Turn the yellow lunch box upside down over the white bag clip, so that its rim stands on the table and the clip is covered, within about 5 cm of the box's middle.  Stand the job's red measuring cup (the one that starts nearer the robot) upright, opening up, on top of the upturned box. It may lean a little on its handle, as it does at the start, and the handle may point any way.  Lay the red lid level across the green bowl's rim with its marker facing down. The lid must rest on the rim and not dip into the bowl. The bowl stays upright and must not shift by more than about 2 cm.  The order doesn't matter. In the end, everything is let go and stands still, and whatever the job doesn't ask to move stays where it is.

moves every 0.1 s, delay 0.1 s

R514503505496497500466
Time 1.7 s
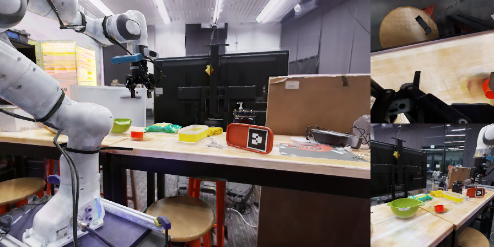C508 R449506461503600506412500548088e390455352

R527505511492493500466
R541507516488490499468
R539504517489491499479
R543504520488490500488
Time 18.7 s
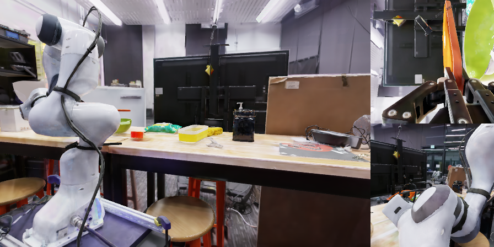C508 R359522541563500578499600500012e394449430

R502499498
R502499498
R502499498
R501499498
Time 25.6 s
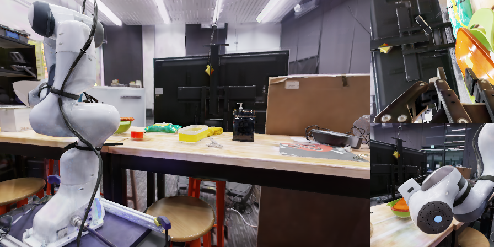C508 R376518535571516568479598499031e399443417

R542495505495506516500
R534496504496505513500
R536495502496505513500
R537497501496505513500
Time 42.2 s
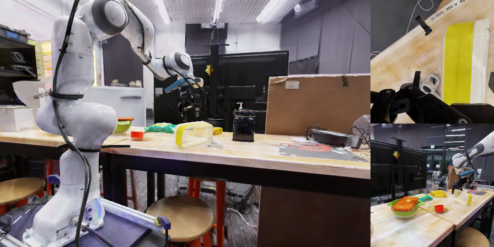C508 R506531481507595470437528572088e427441409

R498506501523502519500
R500506501523502519500
R501505501523502519500
R501504503518502513500
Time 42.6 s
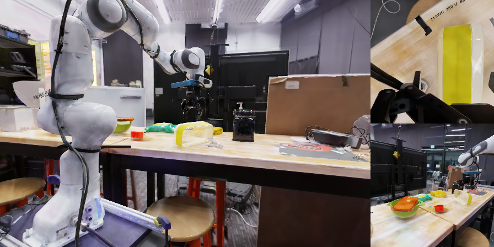C508 R506531479489598486435504576088e428441406

R501503504512502507500
R499502507507501503500
R497502509505501501500
R498502509505501501500
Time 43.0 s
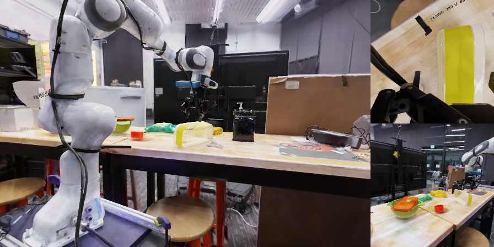C508 R506532478481598495436492576088e429441405

R498502508504502500500
R499502506503501500500
R499502504
R499500502
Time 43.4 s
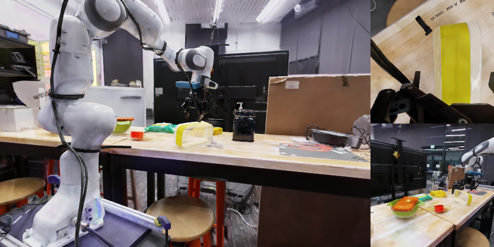C508 R506532480480598498437489577088e429441405

hold
hold
hold
hold
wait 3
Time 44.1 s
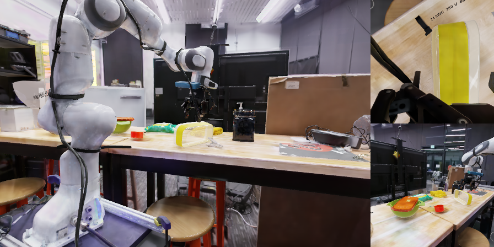C508 R506532480481598499437488576088e429441405

hold
R499507502500499500500
R498514505500497500500
R497520507500496500500
R497523509500495500500
R498523507500496500500
R499523505
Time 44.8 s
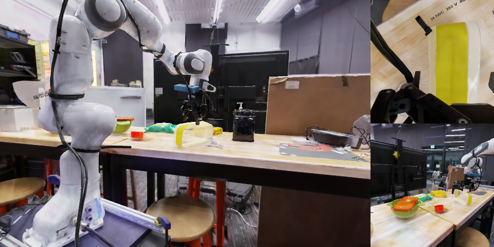C508 R504537481481598499434488574088e428441405

R501518503
R501514503
R502509503
R503506503
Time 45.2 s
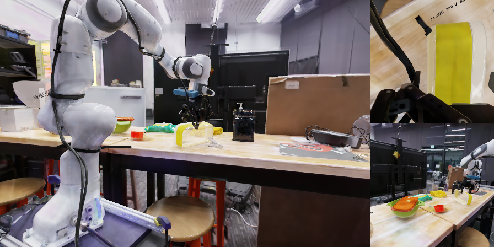C508 R503541482481598499433488573088e429441406

R503504503
R503504503
R503503502499500500460
R503502502499500500460
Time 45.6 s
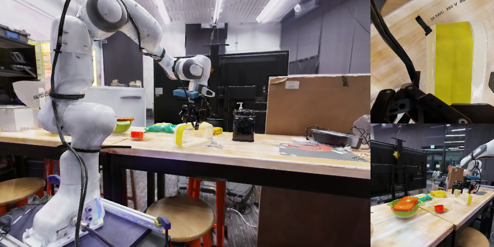C508 R503542482481598499433488573086e429441407

R503501502499500500460
R503499502499500500460
R502499501499500500460
R502499500500500500460
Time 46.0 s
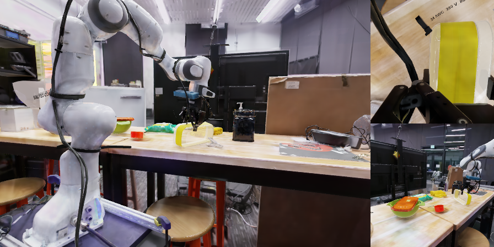C508 R504543483481598498433488573068e429441408

R501499499500500500460
R500499498
R500499498
R499499498
R499499499
R499485499
R499472499
R504464497498496495490
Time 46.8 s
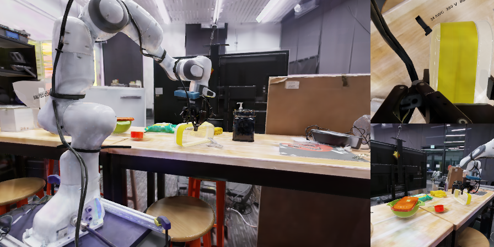C508 R504542483481598498433488573068e429441408

R508461495496493489490
R512463491494489483490
R513466490492488479490
R513470489492488477490
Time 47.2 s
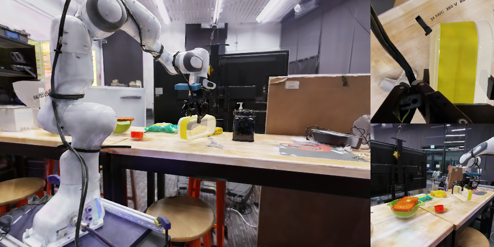C508 R509532483494600493425500566068e428441405

R515474491493488475490
R515480491494487475490
R514485491495487475490
R513490490495486475490
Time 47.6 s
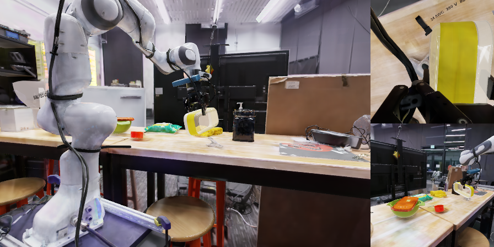C508 R514525481515598486419520556068e426440401

R512493490496486475490
R511496489496486475490
R510499489496485475490
R509500488497485475490
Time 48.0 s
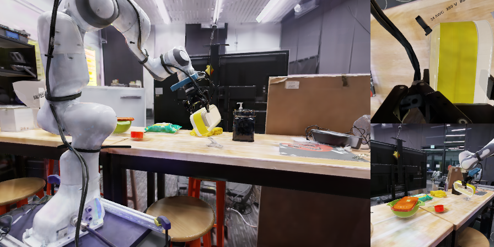C508 R520524479539590482420543541068e423439396

R509500489497485475490
R507501489497484475490
R506501489497484475490
R505502490497484475490
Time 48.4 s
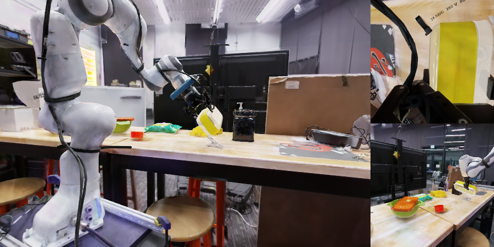C508 R525526476562577484428564526068e421439392

R504503490497483476490
R503504491497483476490
R502505491496483477490
R500505492497484478490
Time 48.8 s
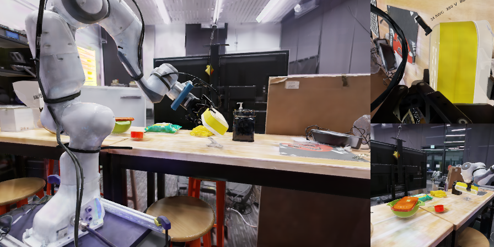C508 R530528472581558490443581511068e419439390

R498505494498485481490
R497504496499487484490
R495501499500490490490
R495501499500491491490
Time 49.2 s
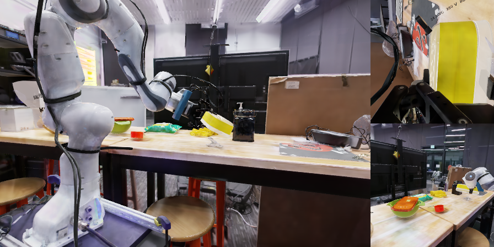C508 R532531470591542498458591500068e419439389

R495500500500491491490
R496502498499491489490
R497504497499491489490
R497503497499493490490
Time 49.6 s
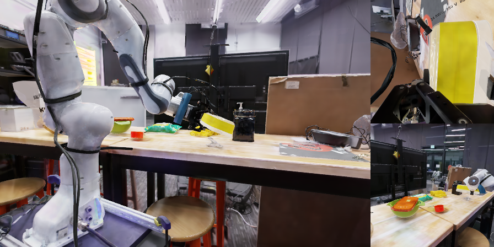C508 R533531469594534504466594495068e418439389

R496502499500495493490
R495500501501497496490
R495498502502497497490
R495498502502498497490
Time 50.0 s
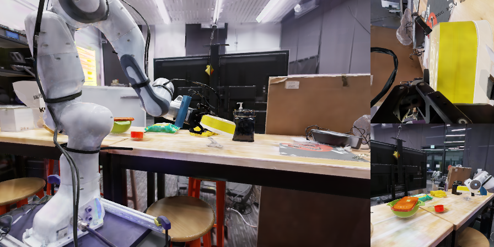C508 R534533468595530506471595493068e419439390

R494498502502498497490
R494499501
R495499500
R497498499
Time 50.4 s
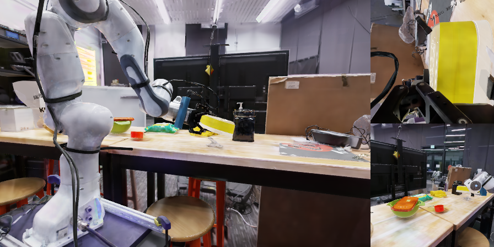C508 R533533469596527508473596494068e418439390

R499497498
R499497498
R499497499
R499498499
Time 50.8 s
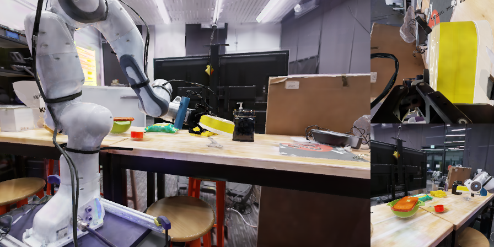C508 R532532469596527508474596494068e418439390

hold
hold
hold
hold
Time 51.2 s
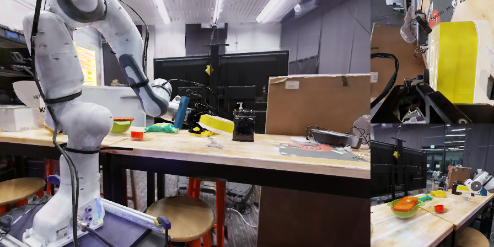C508 R532532468596527508474596495068e418439390

hold
R502512498499500503490
R504522497498500504490
R504523497498500505490
R505527499499500504490
R504528502500499504490
R504526503501499503490
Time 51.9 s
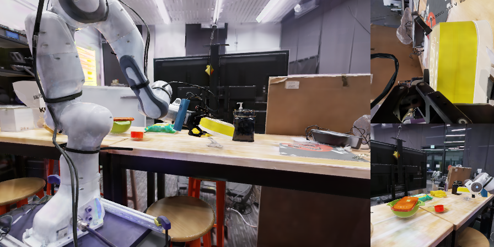C508 R532536467596528507472596493068e419439391

R504525503
R504522503
R504520503
R505517502
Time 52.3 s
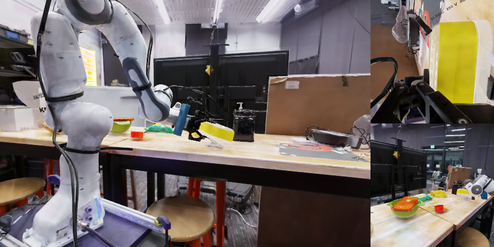C508 R532541467595529508471595493068e421439395

R505515502
R505515502
R505513502
R506512502
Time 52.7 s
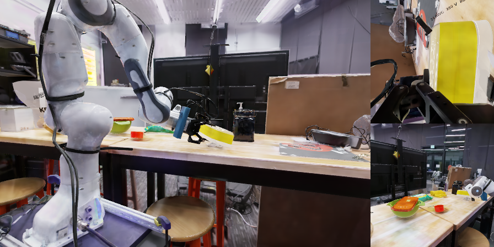C508 R532544467595530509470595493068e422439397

R506511502
R506509503
R506507503
R506506503
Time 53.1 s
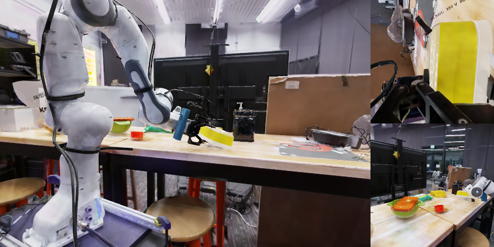C508 R532546467595531509470595493068e422439398

R506505503
R506505503
R505504503
R504503504
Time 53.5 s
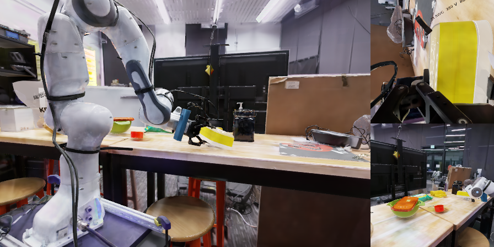C508 R532547467595531508470595493068e423439399

R502502504
R500501502
R500500501
hold
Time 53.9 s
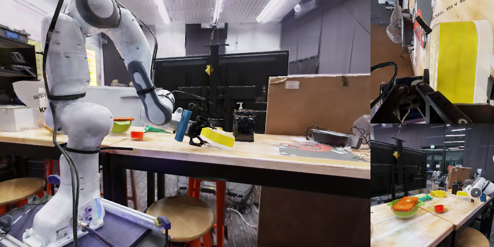C508 R533547468595530508470595493068e424440401

hold
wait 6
R499502499498500506520
R498504499497500511520
R498506499496500516520
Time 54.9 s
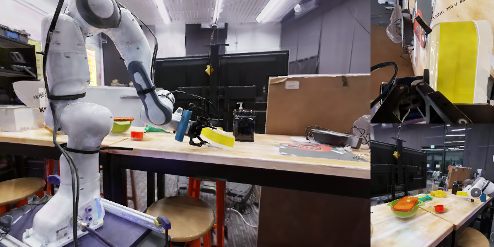C508 R533547468595531508469595493071e424440401

R497508498495501519514
R498506498494500519505
R498505499494500519500
R492502497496500514500
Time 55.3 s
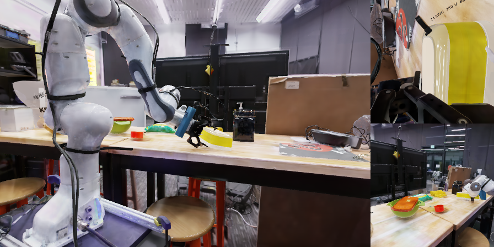C508 R533550468587548505452587489088e424440399

R485499496498499509500
R479497495499499506500
R473497493499499505500
R470496492499499504500
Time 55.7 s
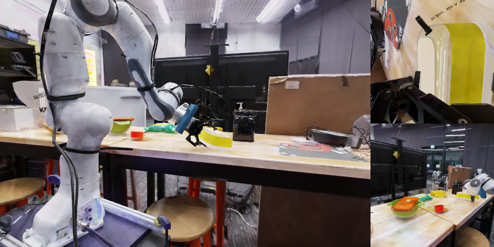C508 R531550467584553505447584488088e423439396

R468495492499499503500
R473477492
R478458493
R478449498498501503500
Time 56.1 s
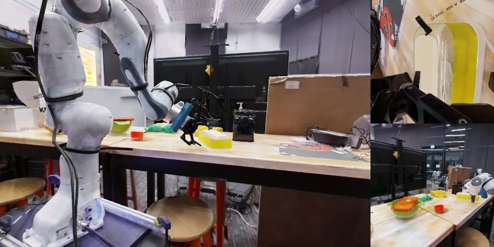C508 R525548467583555506446583488088e420439391

R475448502498502504500
R466463510498503508500
R459478517497503511500
R460490519497503511500
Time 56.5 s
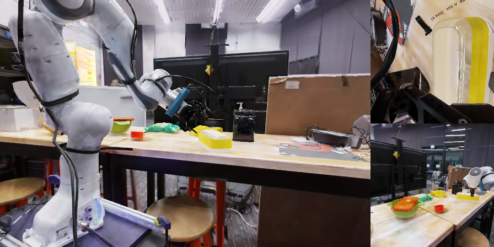C508 R519534470580559504441580490088e413440381

R460498522496503512500
R461501524496504513500
R461502528496504514500
R471501523497503510500
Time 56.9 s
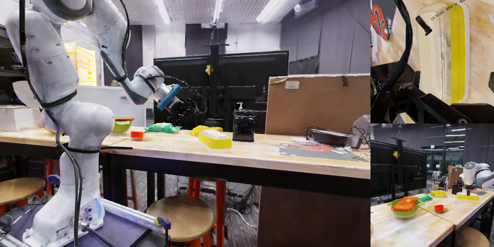C508 R506533477572570500431572493088e412440380

R471503524496503510500
R468505524496503512500
R463505528496504514500
R470503524496503511500
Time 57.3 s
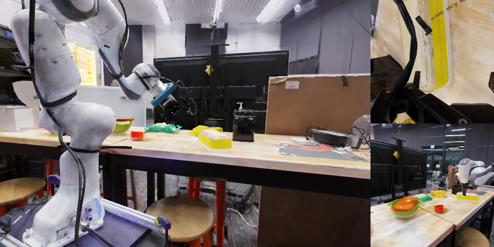C508 R498534483565576498424565495088e414440382

R469503524496503511500
R466504524496503512500
R460504527496504513500
R468503522496502511500
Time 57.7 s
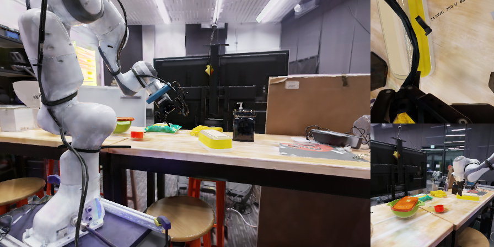C508 R487535490556583495417556498088e415439386

R466503523496502511500
R464504524496503512500
R458504527497503514500
R466503523497502511500
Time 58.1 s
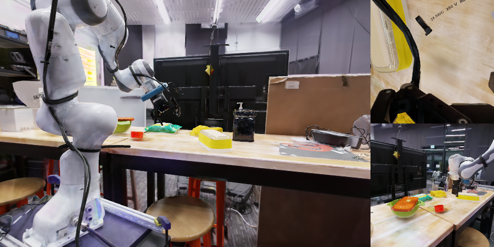C508 R477535496547588492412547501088e416439391

R465504523496502512500
R462504523496503513500
R456504525496503515500
R464503521497502512500
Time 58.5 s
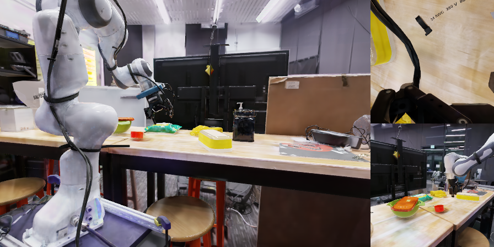C508 R468536501539592490408539503088e417439396

R463503522497502512500
R460504522497503513500
R454504524497503515500
R463503520497502512500
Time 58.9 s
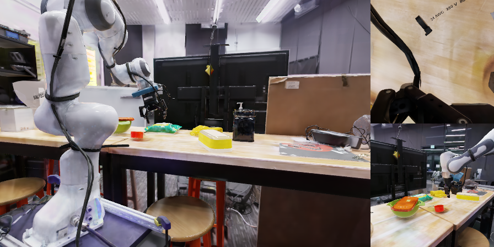C508 R458537507529595488405530507088e417439401

R461503521497502512500
R458503521497503513500
R454503522497503515500
R461502519497503513500
